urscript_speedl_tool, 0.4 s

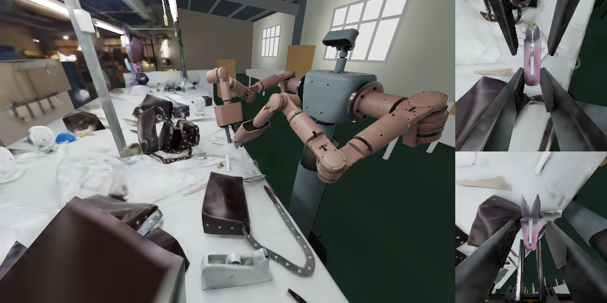R 26 402 860, 15 97 -20, 81 0 59, 42. L 54 415 822, -37 79 49, 80 0 60, 21. Camera 652, 0 48 88, 100 1 0

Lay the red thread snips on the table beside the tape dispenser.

speedl(in_tool([-0.008, -0.002, -0.099, 0.00, 0.00, 0.01]), a=5) # right
rq_move(57) # right
speedl(in_tool([0.000, 0.000, 0.000, 0.00, 0.00, 0.00]), a=5) # left
rq_move(255) # left
